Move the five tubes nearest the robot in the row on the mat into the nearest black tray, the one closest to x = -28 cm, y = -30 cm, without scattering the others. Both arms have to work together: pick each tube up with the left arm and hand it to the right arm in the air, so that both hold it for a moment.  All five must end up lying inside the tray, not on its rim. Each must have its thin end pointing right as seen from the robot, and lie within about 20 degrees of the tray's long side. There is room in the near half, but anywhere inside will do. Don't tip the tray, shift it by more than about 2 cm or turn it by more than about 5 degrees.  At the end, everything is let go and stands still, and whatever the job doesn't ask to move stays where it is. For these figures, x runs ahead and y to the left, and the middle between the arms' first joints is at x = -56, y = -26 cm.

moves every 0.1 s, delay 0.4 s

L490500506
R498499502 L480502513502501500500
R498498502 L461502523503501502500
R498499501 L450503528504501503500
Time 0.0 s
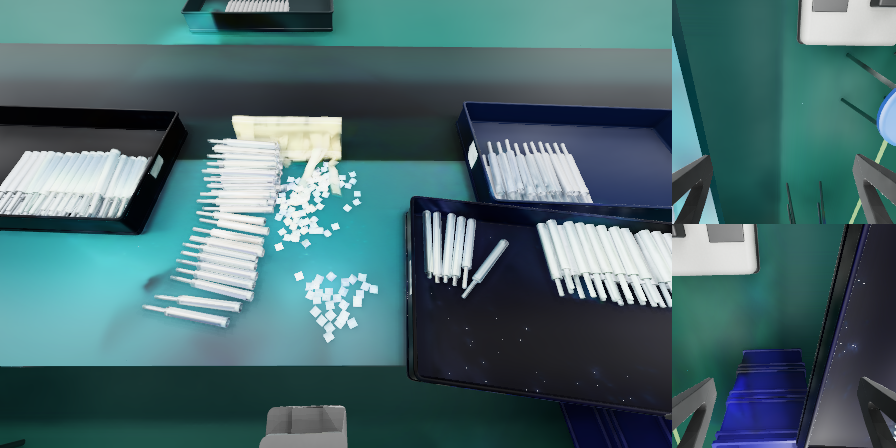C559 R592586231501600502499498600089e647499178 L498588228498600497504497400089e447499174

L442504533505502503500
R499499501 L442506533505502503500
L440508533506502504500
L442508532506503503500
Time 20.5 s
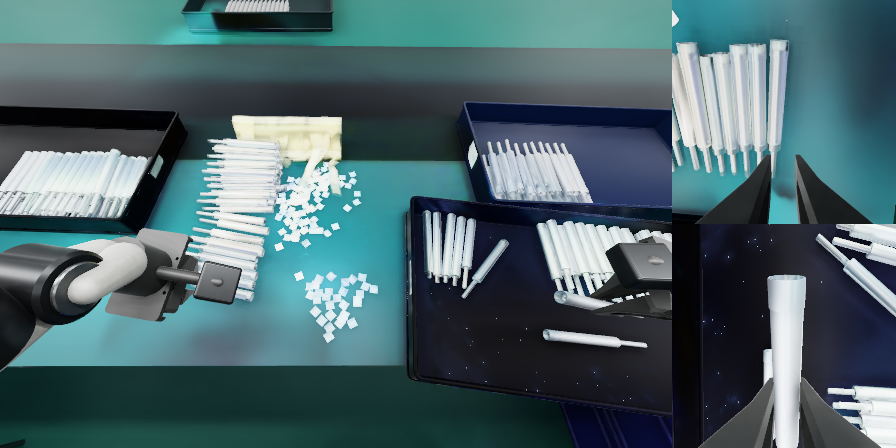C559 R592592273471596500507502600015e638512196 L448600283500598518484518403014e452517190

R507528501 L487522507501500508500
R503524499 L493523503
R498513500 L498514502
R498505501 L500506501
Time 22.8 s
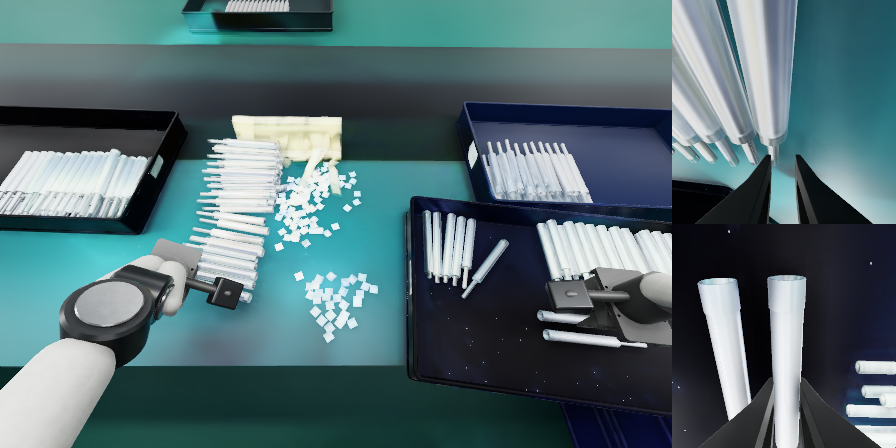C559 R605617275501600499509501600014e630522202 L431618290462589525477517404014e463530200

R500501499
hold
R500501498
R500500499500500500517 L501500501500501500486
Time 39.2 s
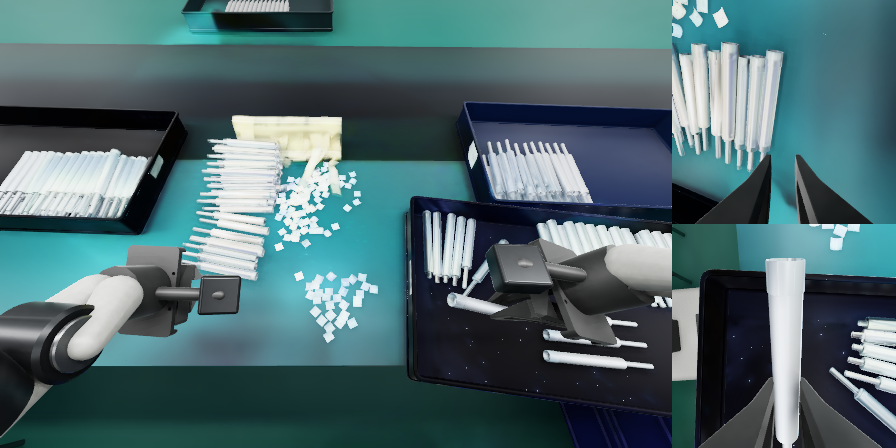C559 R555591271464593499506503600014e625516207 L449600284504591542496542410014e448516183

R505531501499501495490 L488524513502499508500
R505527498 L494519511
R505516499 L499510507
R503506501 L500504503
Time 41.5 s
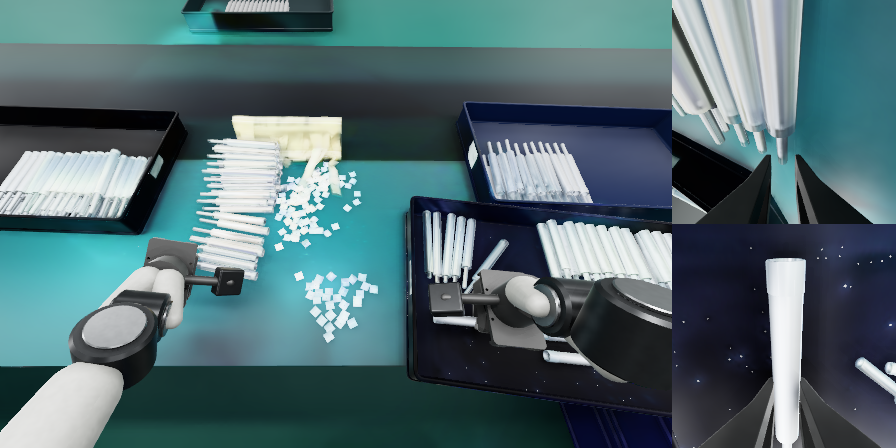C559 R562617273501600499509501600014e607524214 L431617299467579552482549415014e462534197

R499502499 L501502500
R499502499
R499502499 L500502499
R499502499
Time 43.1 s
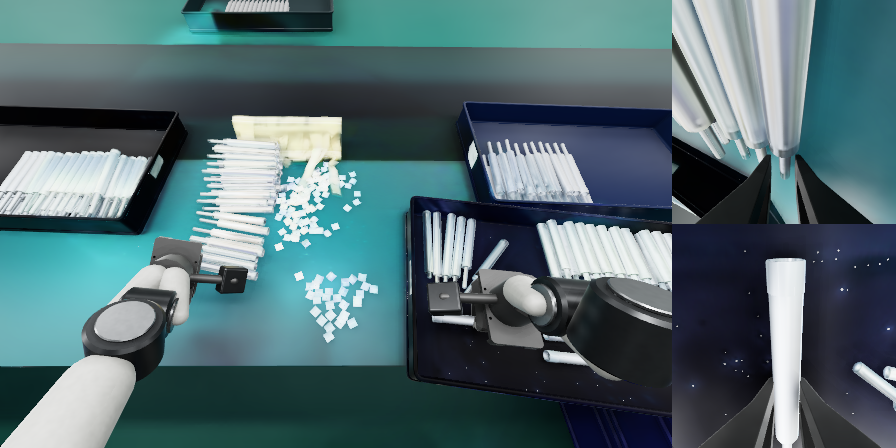C559 R562617273501600499509501600014e607524214 L432619300468579552482549415014e465535199

R495459499500500506500 L499489493500500500495
R498447499500500511500 L500478487
R498449500500500519500 L501466478496500490495
R498456500500499524500 L502459473492500481495
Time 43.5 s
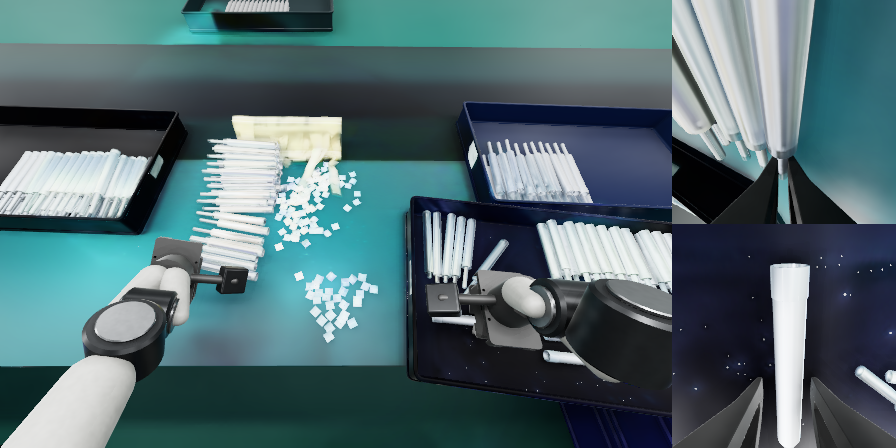C559 R560615273500600500508500600030e609523214 L432619300468579553482550415005e463534197

R495465496500499526500 L511457473491502476495
R493473492499499526500 L522462473490503474495
R488477492499498527500 L536472472489503473495
R485478493500498527500 L544478473489503472495
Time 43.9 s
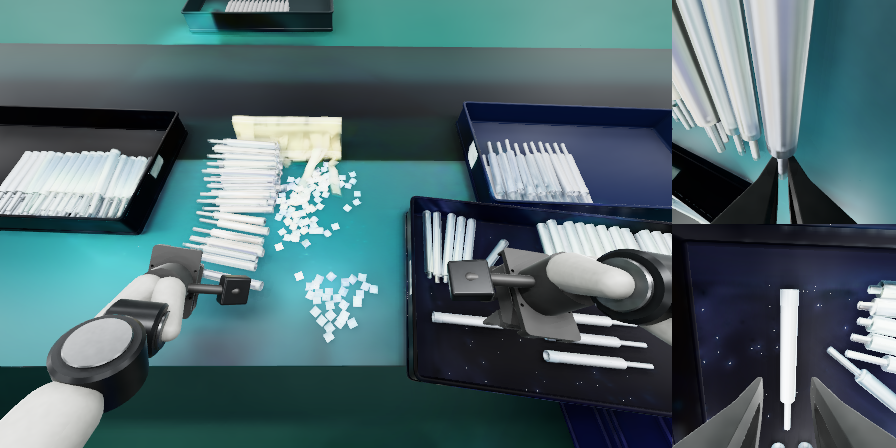C559 R556595274474597501506501600030e619517210 L438611292483585549487547413006e455526190

R482481493500498527500 L551481475490504472495
R479484492499498528500 L555483477490504472495
R476487492499498528500 L559488478489504472495
R474488492499498527500 L563491478488504471495
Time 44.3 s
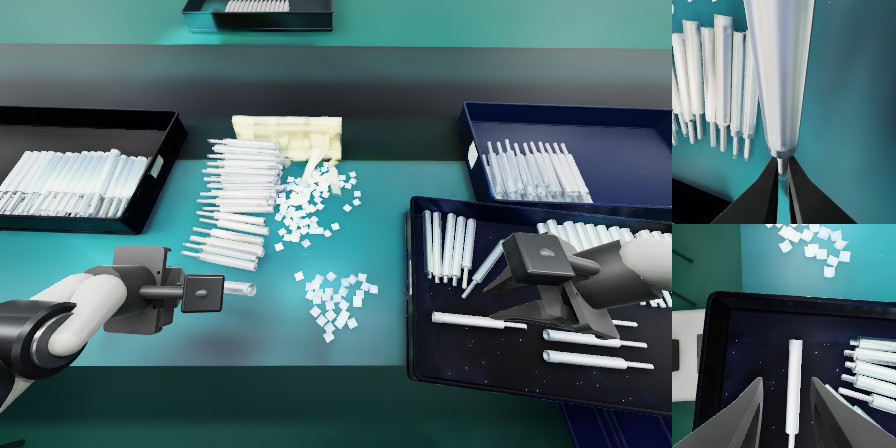C559 R551585272444583499503503600030e630519204 L449600282514591539499539408006e448516183

R470491492499497527500 L566493480489504471495
R468492494500497528500 L569494483489505471495
R463493492499496529500 L571496486489505471495
R461494492499497528500 L571496489490505471495
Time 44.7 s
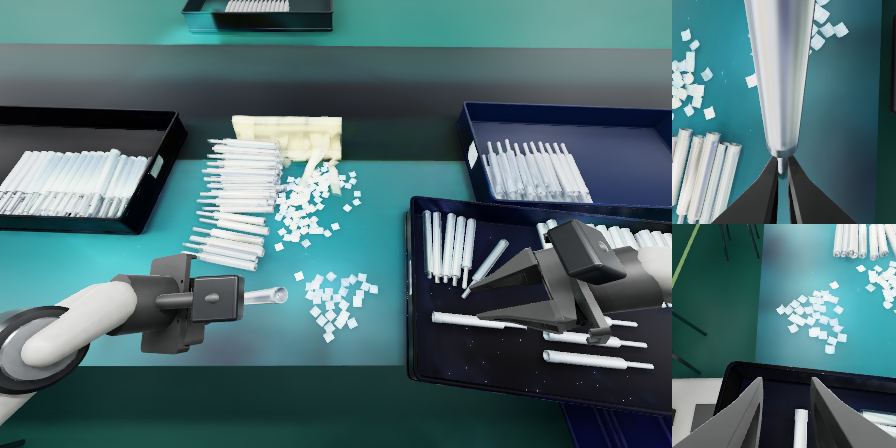C559 R542578270417555497499502600030e633529199 L471594274551582525507525403006e447515181

R461495493499497522500 L561497493492504478495
R461494493499497517500 L551498496494503485495
R469493497500498509500 L536497499497501493495
R477493499501499503500 L526498499498501497495
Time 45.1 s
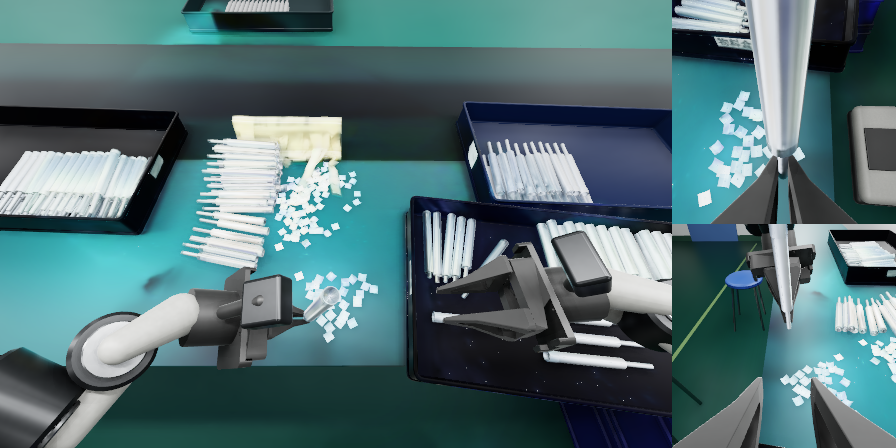C559 R530576269402520496496500600030e627544198 L498592268581558512509508401006e448523183

R489496499 L514497500
R496498500 L506498501
L502498501
L502498500
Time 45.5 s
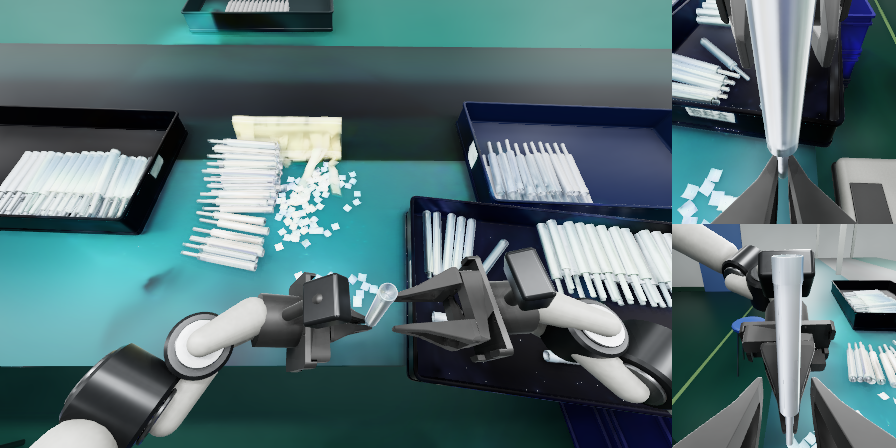C559 R517575266400500493493501600030e617554198 L516592267590543505506500400006e452531186

L502498500
L502498500
hold
hold
hold
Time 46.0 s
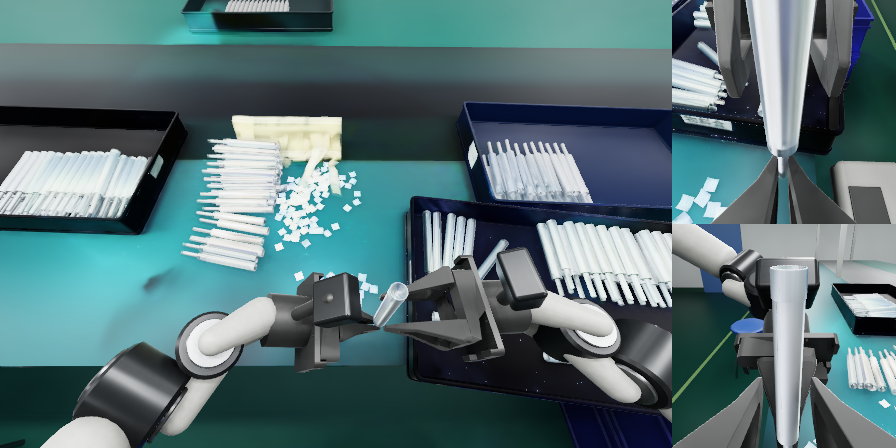C559 R515574266400500493493500600030e616554198 L518592267590543505505500400005e453531186

hold
hold
R500500500500499500470
R500500500500499500470
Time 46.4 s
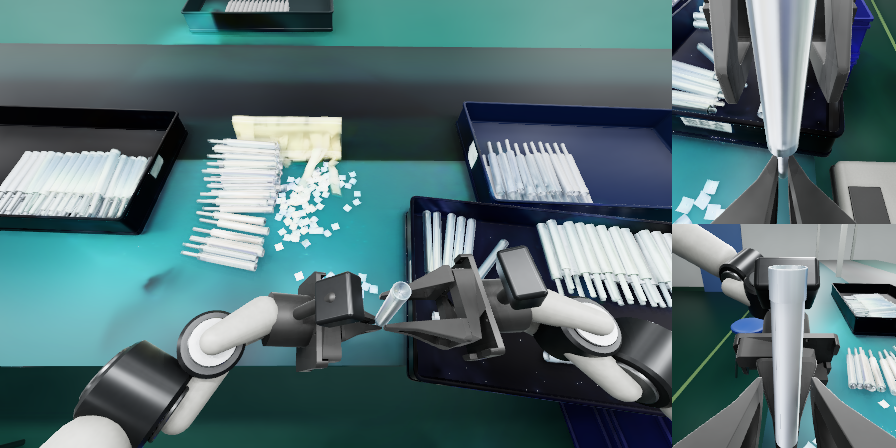C559 R515574267400500493493500600030e616554198 L518592267590543505505500400005e453531186

R500500500500500501483
R500500500500500501486
R500500500500500500486
R500500500500500500486
hold
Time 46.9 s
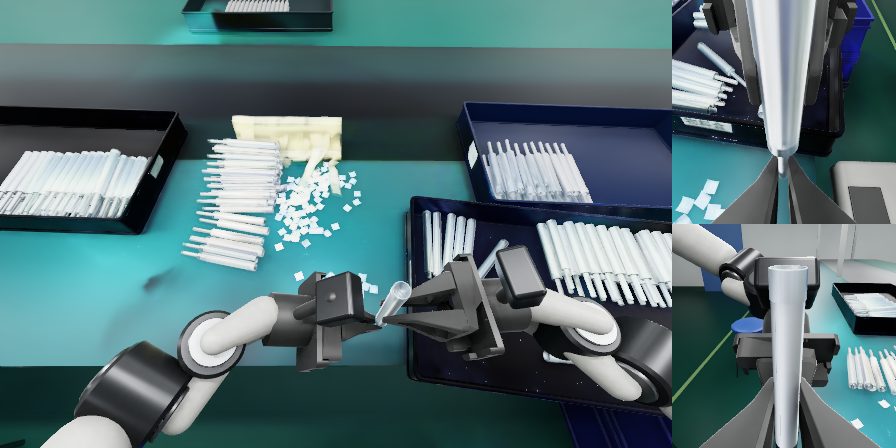C559 R515574267400501493493500600014e616554198 L518592267590543505506500400005e453531186

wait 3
L499500500500500500514
L498500500500500500509
R510500500500500496490 L493499500500499500507
R521501500499500492490 L488498500
R533502501499502482490 L476497499
R538503502500503476490 L468496499
R539502503501502472490 L461494500
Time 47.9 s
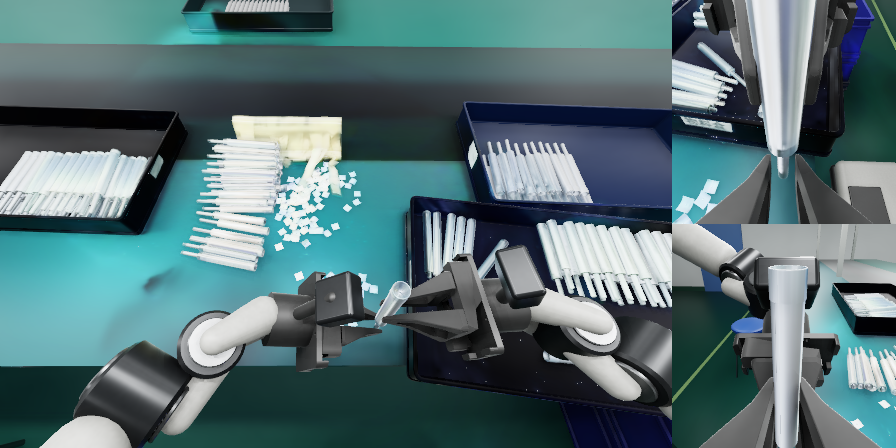C559 R515574267400501493493500600014e617553198 L518592267590543505506500400014e452531186

R540504503501502471490 L459496498
R538507501501503470490 L460495497
R536508501501503470490 L461493498
R533510500501503470490 L467493498
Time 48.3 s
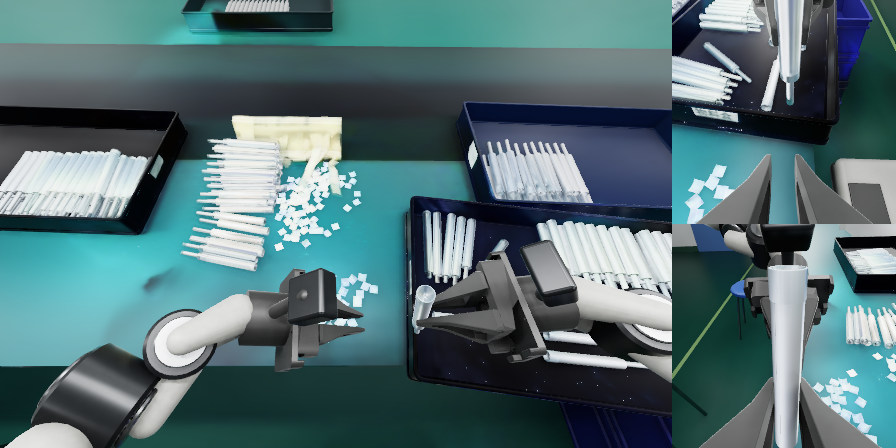C559 R528577267405530494495504600014e627541199 L508589267590542506506500400014e450528184

R531510501501502471490 L472493498
R528513500501502471490 L480495498
R525515500501502471490 L484497499
R518518498500501471490 L491499499
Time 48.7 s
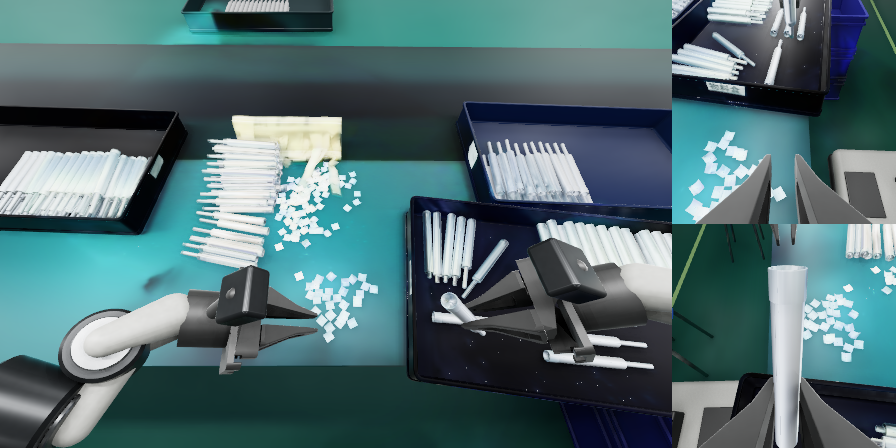C559 R543582266426567496500506600014e632525200 L494586266590543506506500400014e448526182

R514520499500501472490 L495500499
R514525500500502472490 L497501499
R512528500500502472490 L497501499
R505532499499500480490 L497501499
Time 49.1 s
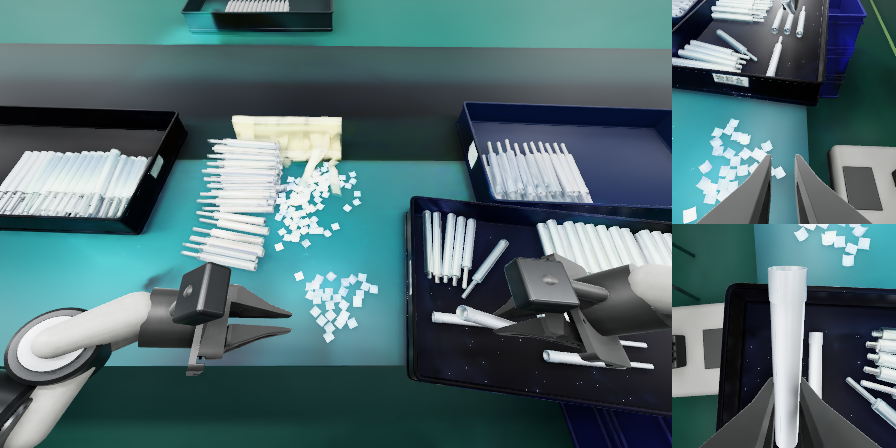C559 R554590266460592499506504600014e628517205 L489584265590543506506500400014e448525182

R500533499500499489490 L497501499
R501529499500500496490 L497500500
R501526497 L498500500
R502521499
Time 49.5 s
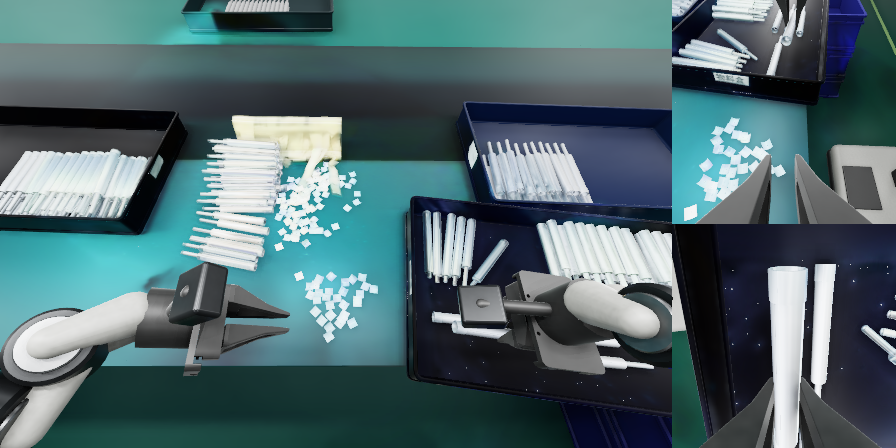C559 R561601265493600499509501600014e619516211 L489584265590543506506500400014e448525181

R499517500
R497514500
R499513500
R500510501
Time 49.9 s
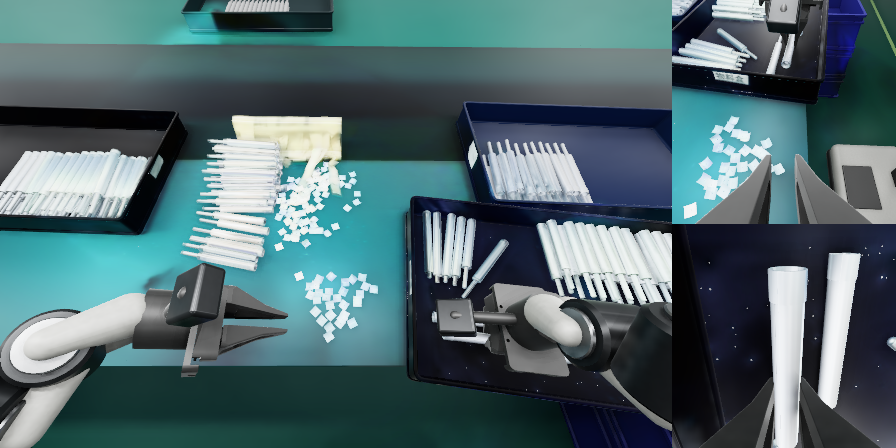C559 R562612265500600499510501599014e613521213 L489584265590543506507500400014e447525181

R500507501
R499504501
R499502501
hold
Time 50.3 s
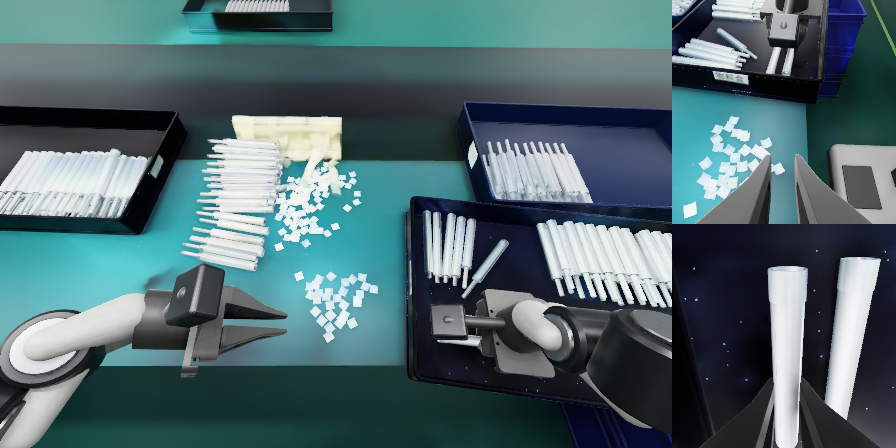C559 R561617265500600499510501600014e612524213 L489584265590543506507500400014e447525181

hold
hold
R500500501501500500517
R500499500500500500517
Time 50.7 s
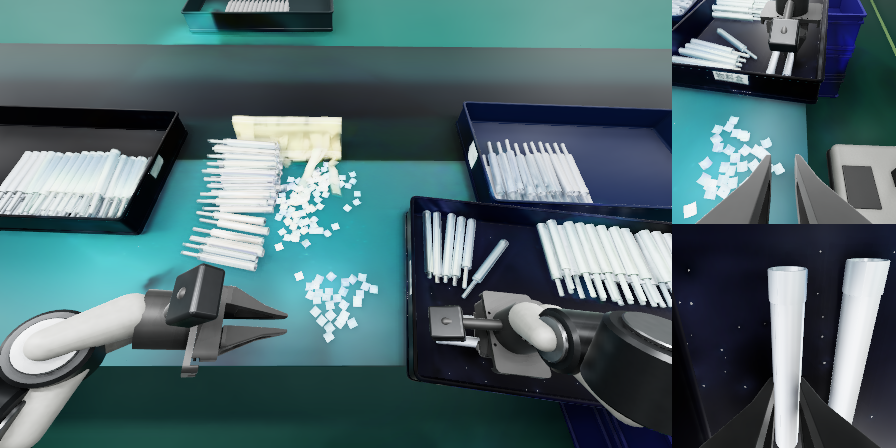C559 R561617265500600498510501600014e611525213 L489584265590543506507500400014e447525181

R500490500500500500515
R500482499
R499467498
R502456496
R504450495
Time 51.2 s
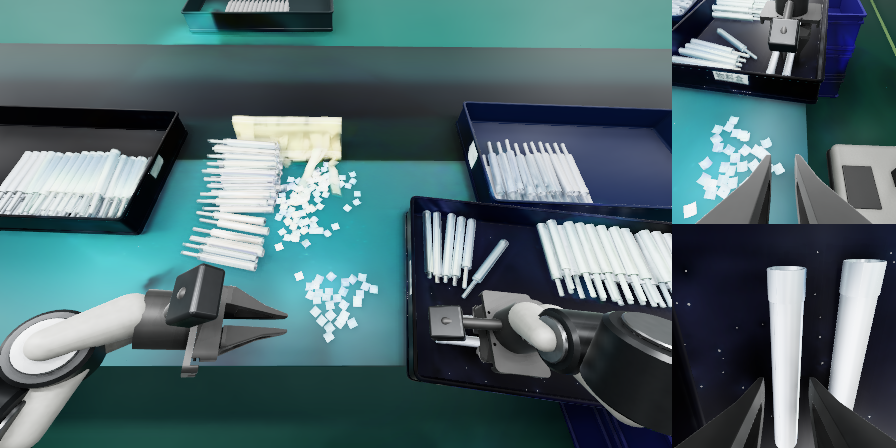C559 R561617265500600499509501600029e612523213 L489584265590543506507500400014e447525181

R504448492
R503456491
R504463491
R503474492
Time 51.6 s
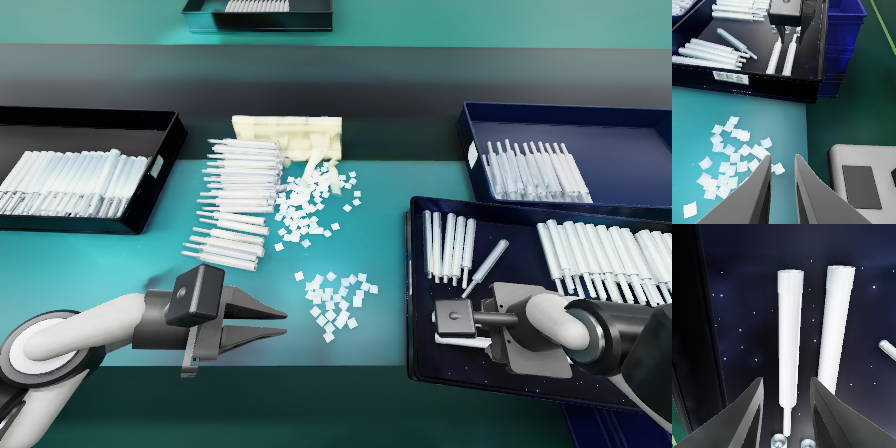C559 R560605265499600500508500600029e614517213 L489584265590543506507500400014e447525181

R503480493
R502489495
R501494496
R501497497
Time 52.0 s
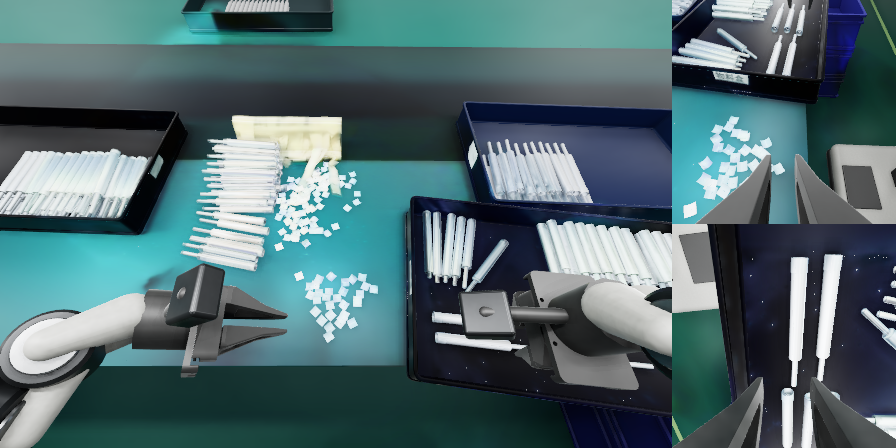C559 R560589262500600500508500600029e617508211 L489584265590543506507500400014e447525181

R500498497
R500498497
R500498497
R500498498
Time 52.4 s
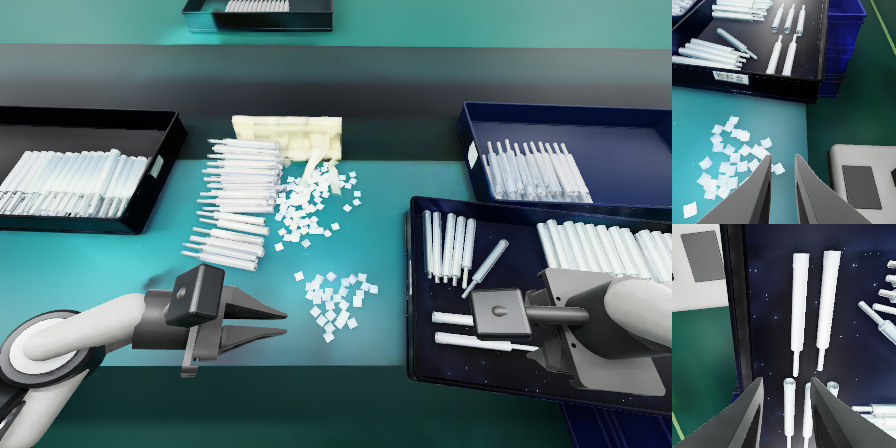C559 R561586261500600500508500600029e618505210 L489584265590543506507500400014e447525181

hold
hold
hold
hold
hold
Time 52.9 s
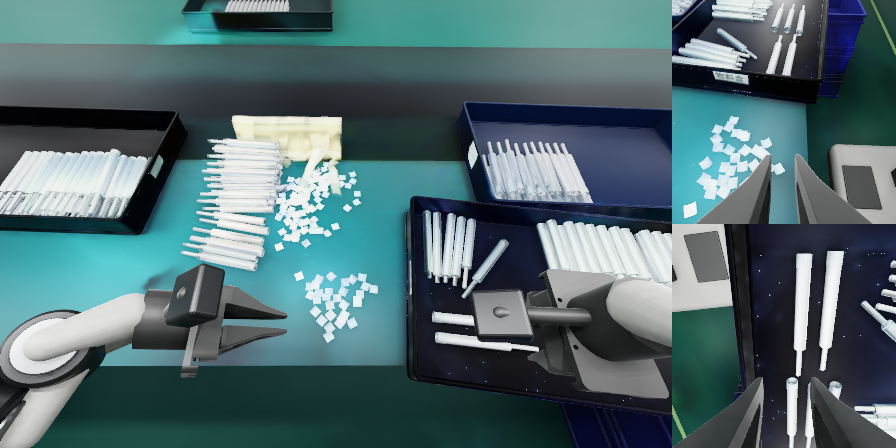C559 R561586261500600499509501600029e618505210 L489584265590543506507500400014e447525181

hold
hold
hold
hold
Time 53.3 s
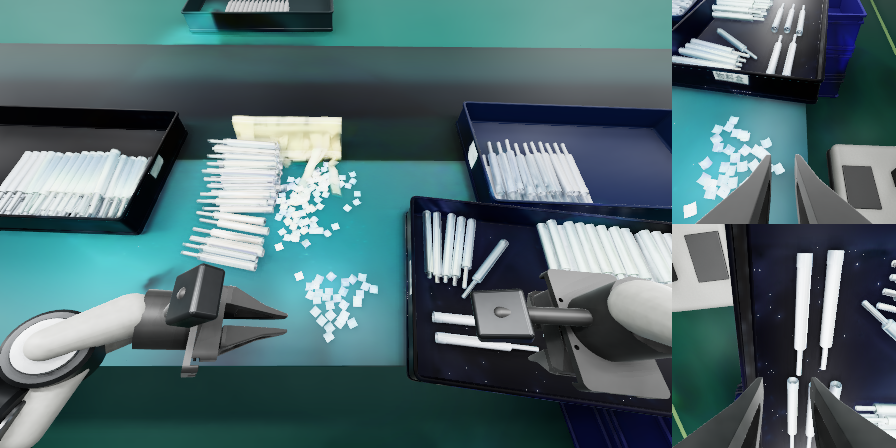C559 R561586260500600499509501600029e618505210 L489584265590543506507500400014e447525181

hold
hold
hold
hold
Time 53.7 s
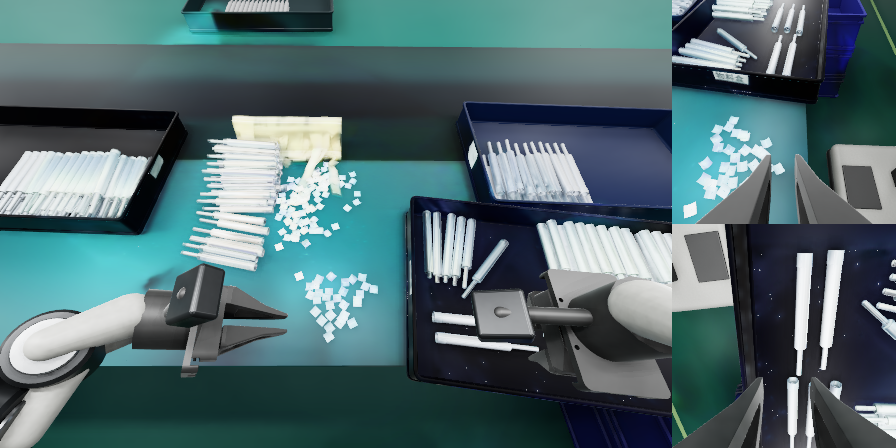C559 R561586260500600499509501600029e618505210 L489584265590543506507500400014e447525181

hold
hold
hold
hold
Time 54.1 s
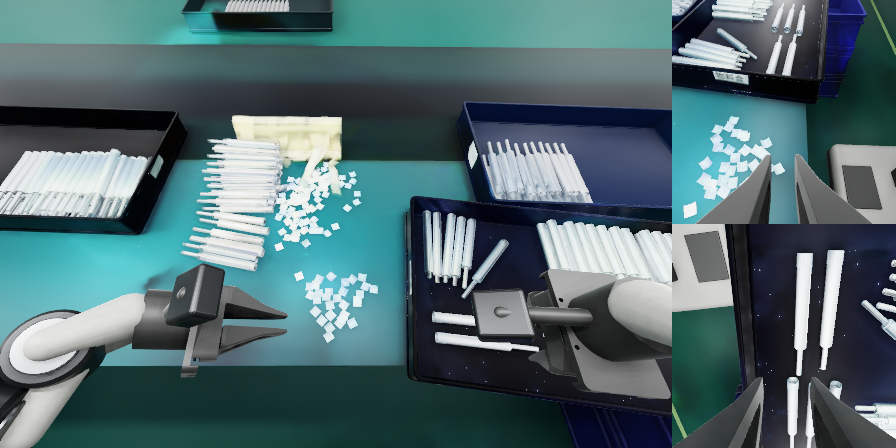C559 R561586260500600499509501600029e618505210 L489584265590543506507500400014e447525181

done
